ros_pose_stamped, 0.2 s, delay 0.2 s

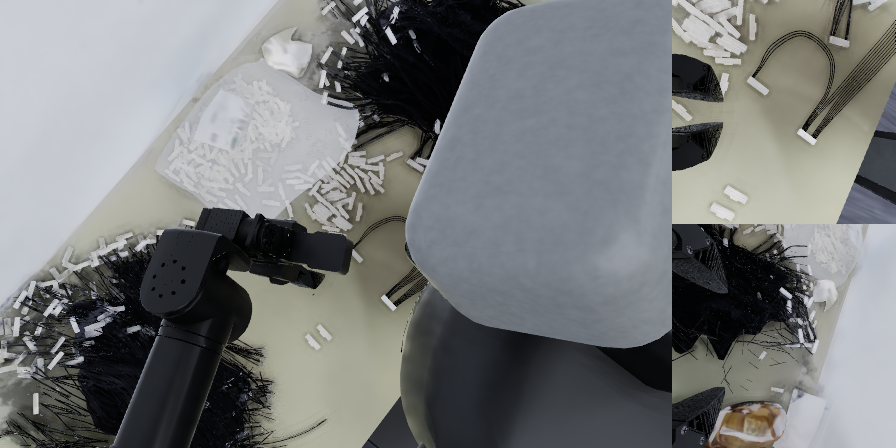R 264 -447 245, 52 20 -83, 37 -93 0, 92. L 217 63 38, -37 -19 -91, -45 89 0, 19. Camera 145 116 937, 11 -13 -99, -78 -62 0
right_pose: {position: {x: 0.2637, y: -0.4470, z: 0.2445}, orientation: {x: -0.939, y: -0.180, z: -0.288, w: 0.054}}
right_gripper: {position: 0.0924}
left_pose: {position: {x: 0.2173, y: 0.0630, z: 0.0379}, orientation: {x: 0.226, y: -0.950, z: 0.050, w: 0.208}}
left_gripper: {position: 0.0192}

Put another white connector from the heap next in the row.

left_pose: {position: {x: 0.2458, y: 0.0441, z: 0.0393}, orientation: {x: 0.066, y: -0.974, z: 0.021, w: 0.214}}
left_gripper: {position: 0.0367}
